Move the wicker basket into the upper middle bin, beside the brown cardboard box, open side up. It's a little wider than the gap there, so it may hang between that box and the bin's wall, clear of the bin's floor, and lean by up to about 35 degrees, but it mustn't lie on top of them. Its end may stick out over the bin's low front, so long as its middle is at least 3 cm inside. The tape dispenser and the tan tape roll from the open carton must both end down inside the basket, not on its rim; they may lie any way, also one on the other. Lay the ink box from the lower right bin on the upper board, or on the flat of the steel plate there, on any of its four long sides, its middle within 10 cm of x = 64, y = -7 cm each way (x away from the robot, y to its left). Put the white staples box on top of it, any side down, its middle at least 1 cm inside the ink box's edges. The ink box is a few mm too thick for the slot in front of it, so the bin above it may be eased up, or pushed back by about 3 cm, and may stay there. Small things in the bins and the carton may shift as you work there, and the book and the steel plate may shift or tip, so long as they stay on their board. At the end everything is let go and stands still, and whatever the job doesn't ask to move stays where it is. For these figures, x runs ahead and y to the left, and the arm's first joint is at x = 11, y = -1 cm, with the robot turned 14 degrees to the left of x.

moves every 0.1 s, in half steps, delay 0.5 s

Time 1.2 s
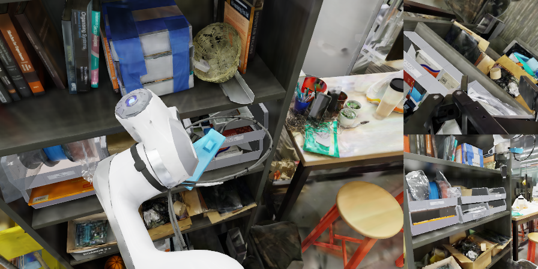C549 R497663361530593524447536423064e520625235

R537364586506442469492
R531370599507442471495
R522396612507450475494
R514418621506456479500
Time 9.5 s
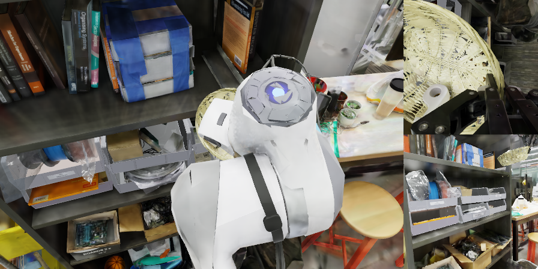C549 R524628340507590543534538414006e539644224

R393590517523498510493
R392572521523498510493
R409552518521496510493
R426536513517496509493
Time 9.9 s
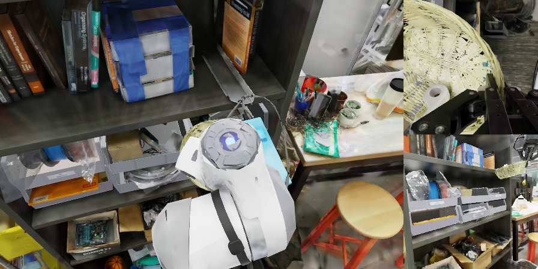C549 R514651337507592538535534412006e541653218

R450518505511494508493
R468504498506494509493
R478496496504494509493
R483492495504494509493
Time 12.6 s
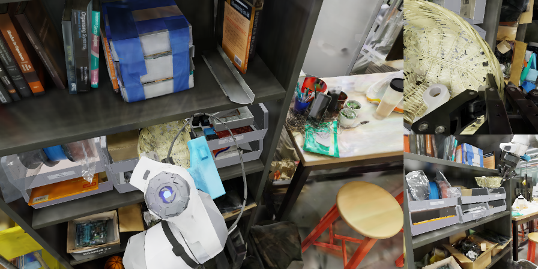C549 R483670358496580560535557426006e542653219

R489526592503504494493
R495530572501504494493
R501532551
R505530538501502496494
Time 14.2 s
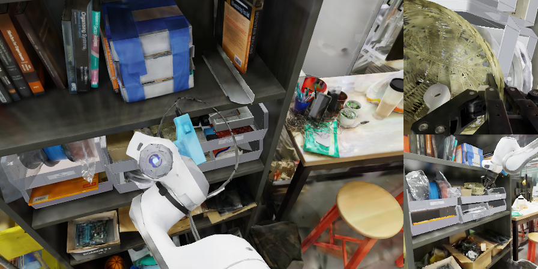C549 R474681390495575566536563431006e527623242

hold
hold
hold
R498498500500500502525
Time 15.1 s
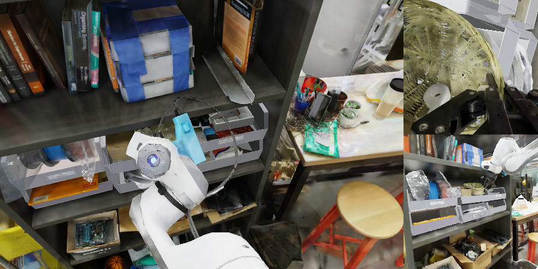C549 R474682391497575566537562431006e526623243

R503462464
R506452446
R514444423496500501508
R524440405496500501508
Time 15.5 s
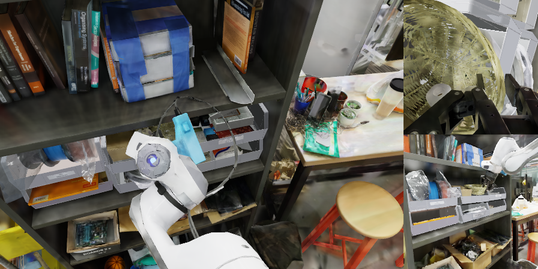C549 R474681391497575566538562431031e526623242

R529444398496498501514
R533448396496496501507
R529464410496494501509
R522478423496494499500
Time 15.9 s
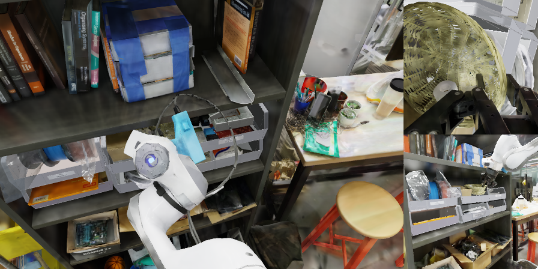C549 R474677388497574567537563432032e528625239

R512496445494494499500
R505510460494494499500
R501518472494494499500
R500520478492494499500
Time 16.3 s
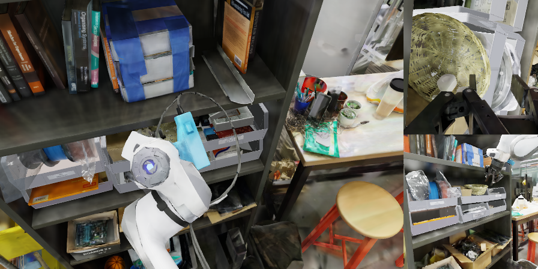C549 R477668379498574567535564431047e534633231

R500518480492494499500
R500516480494494501500
R499512482496494501500
R501508486
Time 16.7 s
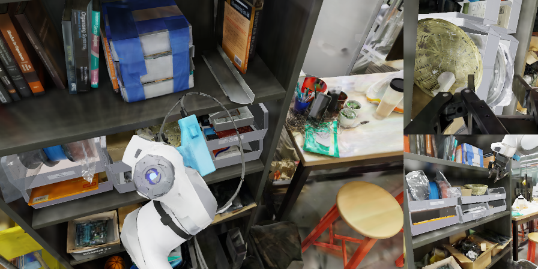C549 R480663372498573568535565432050e538641225

R501504492
hold
hold
hold
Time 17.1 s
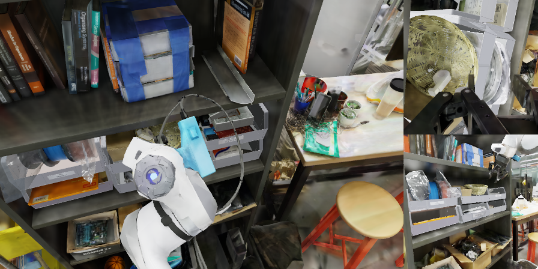C549 R480664371497574567536563431050e538641225

hold
hold
hold
hold
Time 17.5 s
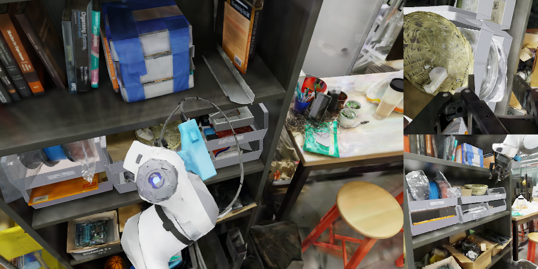C549 R480665369496575566537563431050e539643224

hold
hold
hold
R503498505e499496504
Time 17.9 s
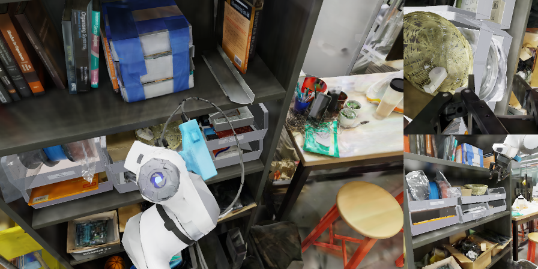C549 R480665369496575566537563431050e539643224

R513498508500504502500e503498505
R528498515501508506500e511502506
R545500522500512512500e521506508
R563500532501518516500e530512512
R579504537504524523500e540518514
R588508541505528529500e550528513
R594518544504530533500e558536515
R598532544503532537500e564544516
R598548544503532541500e568552517
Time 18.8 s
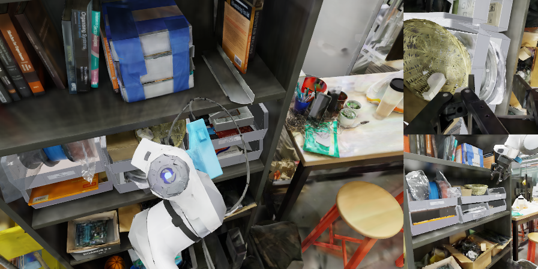C549 R484666371495576565533563429050e541644225

R594564542502534543500e570560517
R588580539500534545500e572568517
R577598535498534546500e572576517
R564614530497534548500e570584517
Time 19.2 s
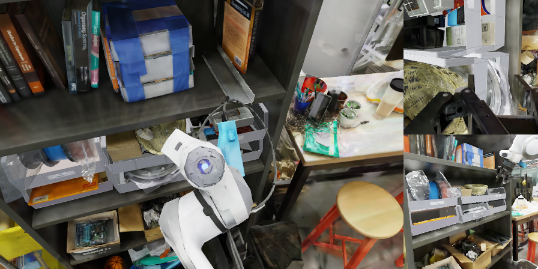C549 R499670377494577564515564425050e547646227

R546626525495534550500e568592517
R529636520495534550500e564598518
R510640514493532550500e558602517
R490642508493530550500e552604516
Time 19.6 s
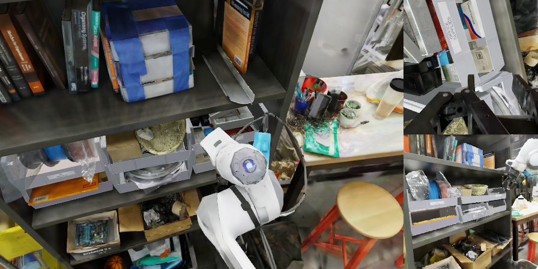C549 R517682383491578562488561422050e556653230

R473642501491528549500e546606515
R456638496491526547500e538606513
R443630491492524545500e532604512
R429620487492524543500e526602511
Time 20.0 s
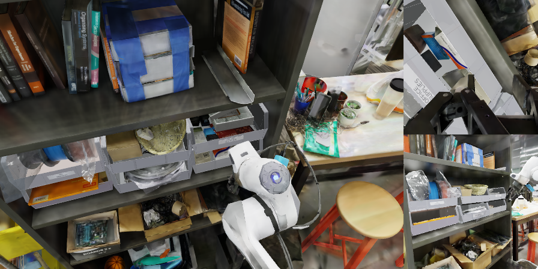C549 R528706386484580558462549422050e565663233

R422608484490522541500e521596510
R418594483491520539500e515592507
R418578483493518535500e511584506
R419564485494516531500e507576505
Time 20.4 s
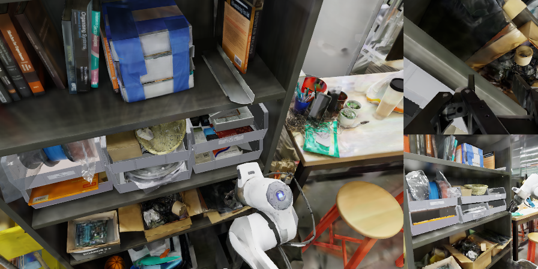C549 R528729385476581553444533424050e570673236

R425548488497516528500e504568503
R434532492500514524500e502558502
R447516498503512519500e500548500
R464502508504510513500e498538500
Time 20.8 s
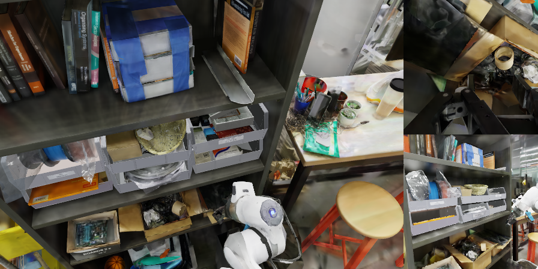C549 R517754379464581546432511428050e574685238

R477488514506508509500e498528500
R486480520509508508500
R490478521509506506500
R492478521509506504500
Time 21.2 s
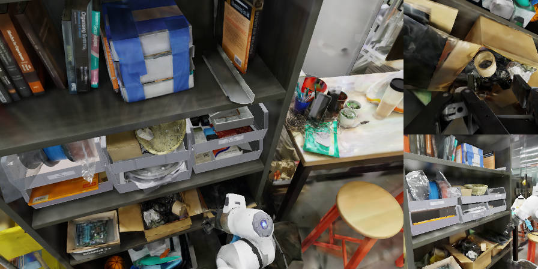C549 R507765374458580542428499431050e575692239

R492476521509506504500
R492476521509506504500
R492480519508506503500
R495486513506504503500
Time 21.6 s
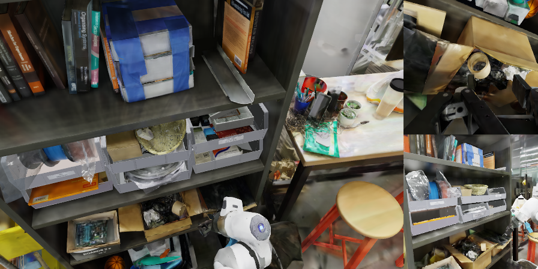C549 R504768372455579541427494432050e575695239

R499492508
hold
hold
R504504499
R504504499
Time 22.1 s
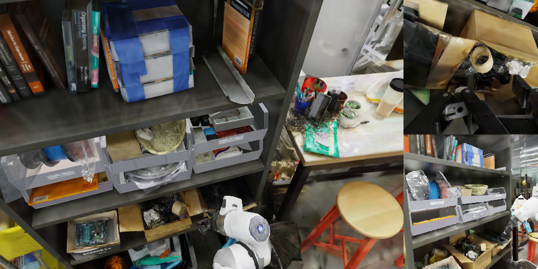C549 R503766374455577545426495433050e575696239

R504502499
R504502499
R504502499
R504502499
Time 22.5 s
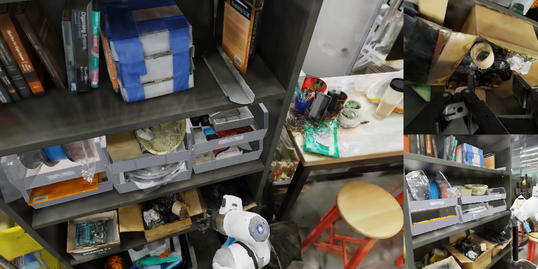C549 R502765375455576546425496434050e575697239

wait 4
R492510509500498502500
R483522517501496504500
R463542536504494509510e538514582
R445556557506490513510e549530619
R430572572505486517515
R424582584505486519507
R422584591507486520513e529578662
R420582593508488522507e515582659
R427578586507490518510
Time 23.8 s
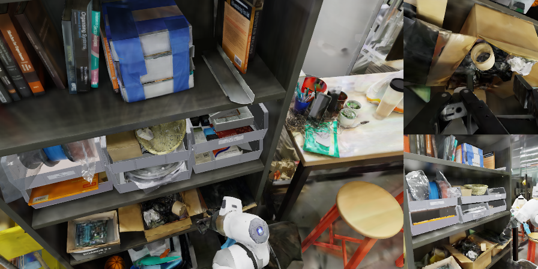C549 R501768376453575547426495433056e576699243

R435572579506490511505
R448558564502492500500e494532619
R458546551499494494500e494506611
R468540539495496485500
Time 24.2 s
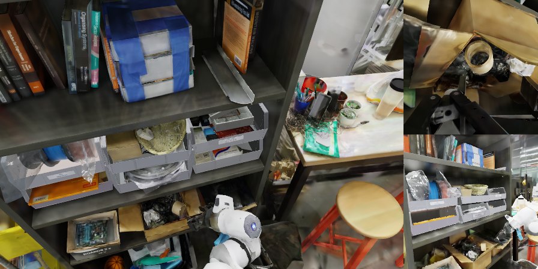C549 R491780385443569545431490428072e582706261

R475536534492496478500
R482532533492498476500e493458602
R486530530491498474500e491448604
R493522525491498480500
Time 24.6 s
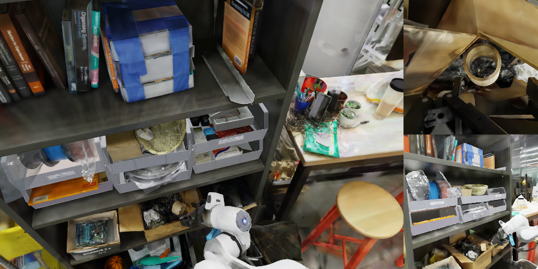C549 R482791393438566542436488425079e582713279

R502510523495500485500
R509500520496500487500
R512496514498502491500
R512496512497502493500
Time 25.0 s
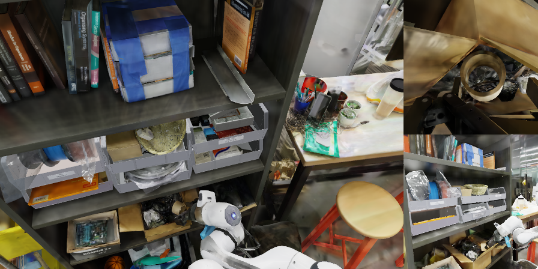C549 R476797396442572539437490423079e581713291

R508496512497502493500
R506496511499500494500
R501496508
R499498504
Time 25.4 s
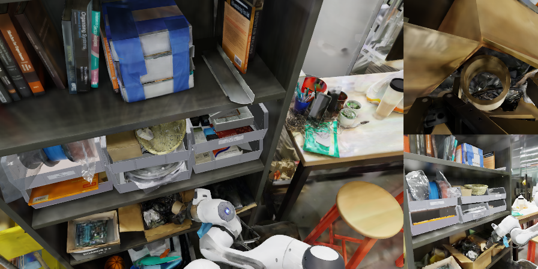C549 R475799397445575537437492423079e581709299

hold
hold
hold
hold
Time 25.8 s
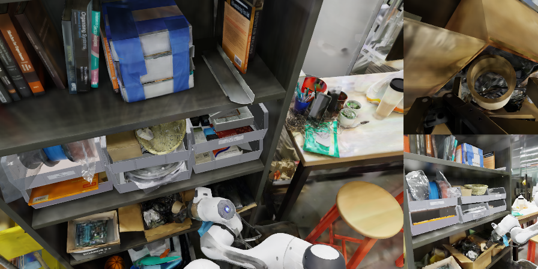C549 R476799399447577537436493423079e581708300

hold
hold
R498500500500500502460
R498500500500500502460
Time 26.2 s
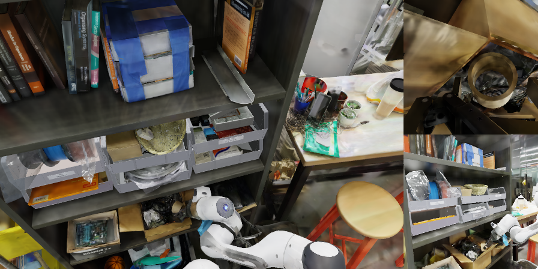C549 R476798399448577536436494423079e581707301

R498500500500500502460e499480518
R498500500500500502460e499480518
R498500500500500502460
R500500498500500502460
R500500498500500502460
R500500498500500500460
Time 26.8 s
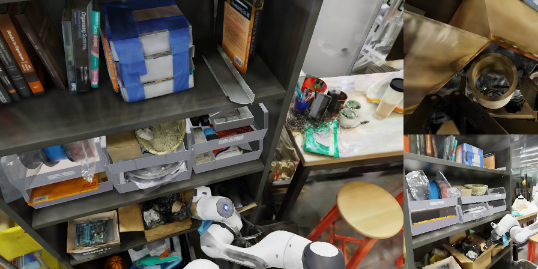C549 R476798399448577536436494423063e581707301

R507486493503506507490
R512470488506514511490
R522454482511520518490e516496444
R527438474514526521490e519502418
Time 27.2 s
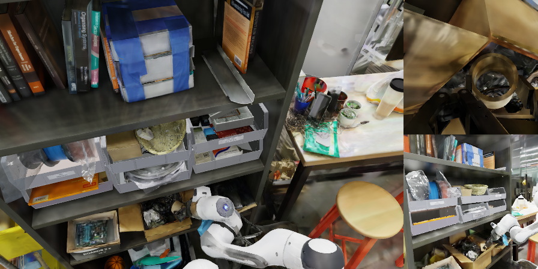C549 R476798399448577536436493423056e581705302

R542426461508524512490
R556416451500522502490
R568402439492520490490
R579392433486518479490
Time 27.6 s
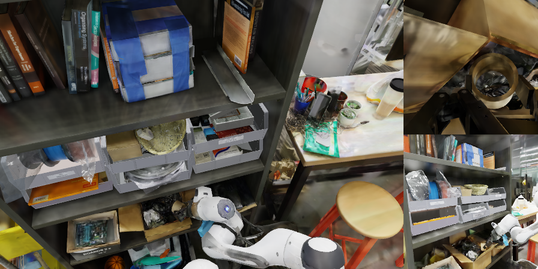C549 R477797399447575539434492425056e581704301

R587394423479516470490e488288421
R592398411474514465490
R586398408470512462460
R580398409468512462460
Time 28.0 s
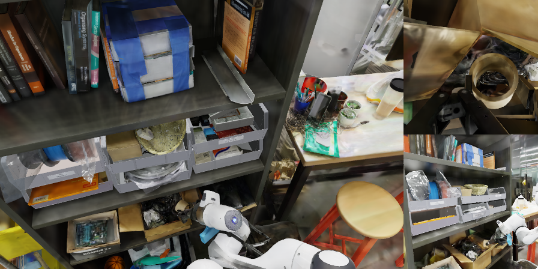C549 R482789395447570547426489433056e583699292

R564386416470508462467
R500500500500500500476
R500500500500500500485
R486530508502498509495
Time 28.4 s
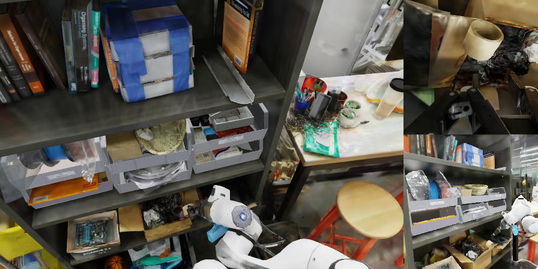C549 R494771390455576548420490441036e583677281

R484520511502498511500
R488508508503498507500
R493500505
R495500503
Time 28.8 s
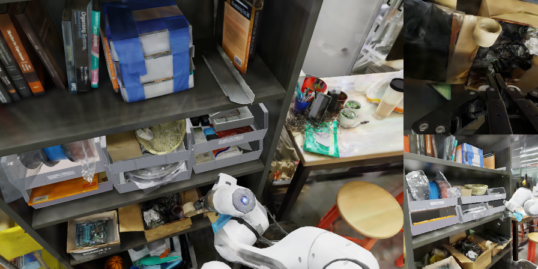C549 R501754386467583544415494447003e572648274

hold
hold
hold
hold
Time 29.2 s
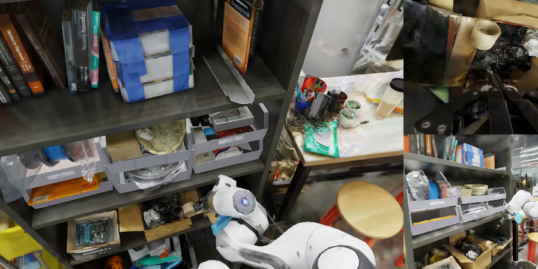C549 R500757387464583543416491447000e572648278

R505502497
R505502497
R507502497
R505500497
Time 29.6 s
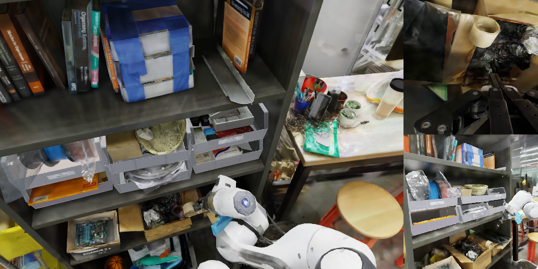C549 R499757387463581544416491446000e573650278

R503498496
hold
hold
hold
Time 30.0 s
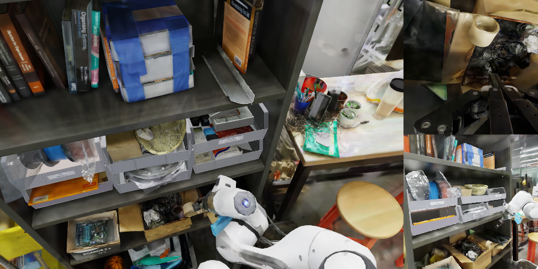C549 R499757388462581545416490446000e575652277

hold
R499500496
hold
hold
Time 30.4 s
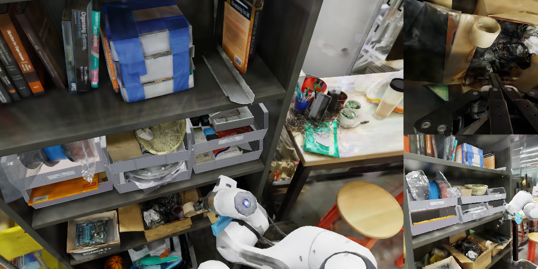C549 R500758388463581545416491447000e575652277

hold
hold
hold
R495516503500504498514
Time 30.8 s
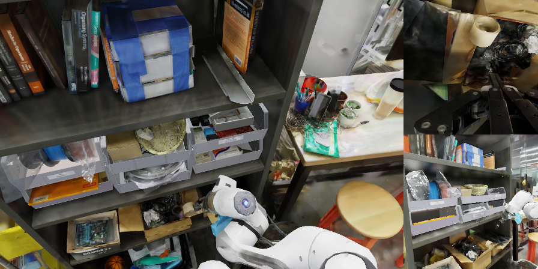C549 R499757387463581545416491446000e575652277

R491530504500508498514
R482548511500512498532
R472562519502516502523
R462568528503518505540
R455570534505518507533
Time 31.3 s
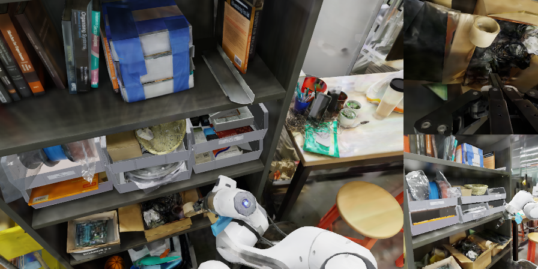C549 R499757387463581545416492446001e575653277

R453572534504518509540
R451572534504518511534
R454574530504518511531
R456576527504518511522
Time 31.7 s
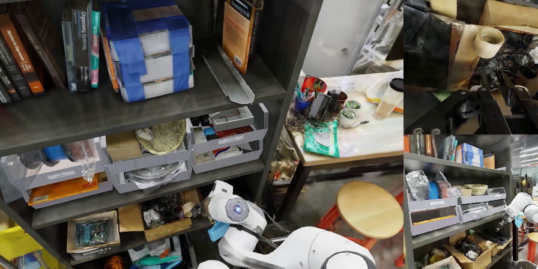C549 R499764386470583546414497449025e577657278

R461572521502516511515
R464566518502512511507
R468546517501508508500
R473532513501506508500
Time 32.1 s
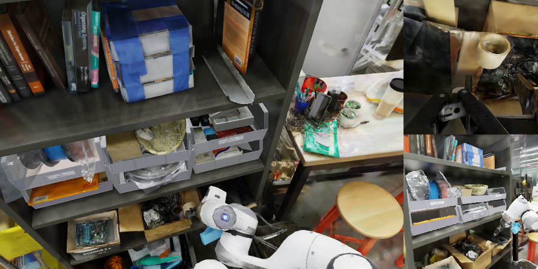C549 R497772388475583550411500455055e582669282

R478520510499504508500
R482516509499502506500
R483516505499502506500
R483516505499502506500
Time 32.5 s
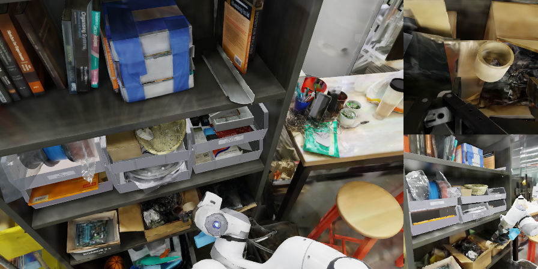C549 R494782390479582554407501462080e585684284

R483514505
R487510504
R491506502
hold
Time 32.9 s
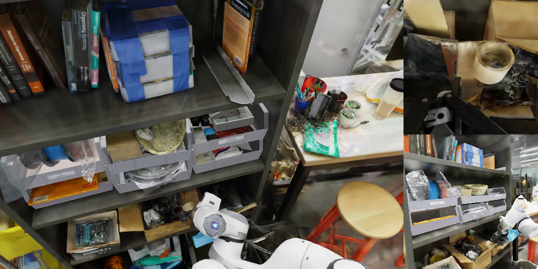C549 R493783391479581554407500463080e585688285

hold
R504496499
R504496499
R504496499
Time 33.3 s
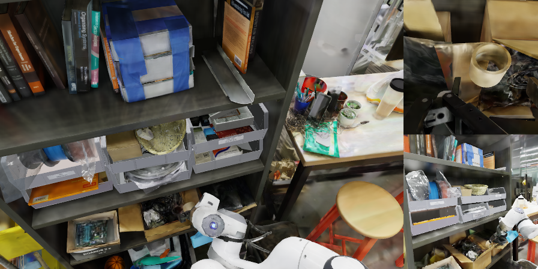C549 R491785391478581554407498464080e585689286

R502496498
R502496498
R502496498
R502496498
R502496498
R502496498
R502496498
R500496498
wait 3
R497512504
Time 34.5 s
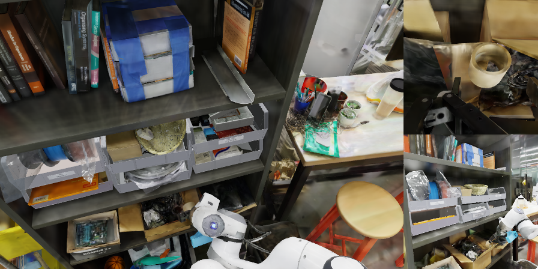C549 R490785391477581554407497465080e585690287

R496526509499502496500
R495542517
R492556523497504495500e492524555
R487560528497504495500e490526565
R482558531
R480552533
R482550531
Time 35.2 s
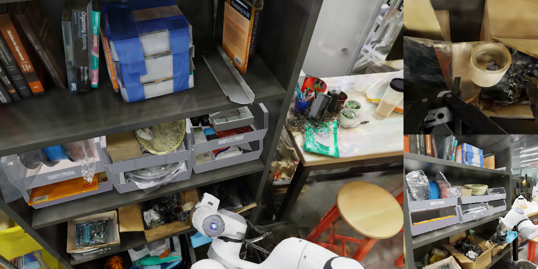C549 R491786392477581554407498464080e585691287

R487540524e490526543
R491534517498506502500e492522533
R492526513
R492522511
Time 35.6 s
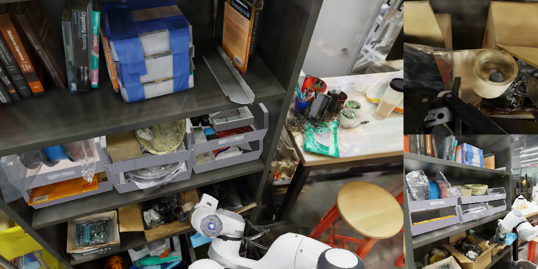C549 R490790393479581554407500464080e584691291

R492520509
R493518507
R493516507
R493512507
